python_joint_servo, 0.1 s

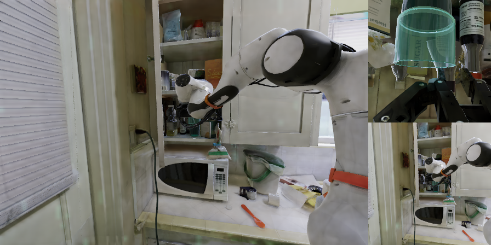R joints -28 12 26 -92 -69 144 74, 790 -134 516, 71 -54 -46, 60 80 -4, 28. Camera 14 369 552, 85 -51 -11, -52 -86 -1
arm.servo_j([-0.495, 0.214, 0.458, -1.610, -1.207, 2.519, 1.293])
arm.gripper.move(0.028)

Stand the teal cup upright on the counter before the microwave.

arm.servo_j([-0.488, 0.261, 0.445, -1.577, -1.237, 2.533, 1.309])
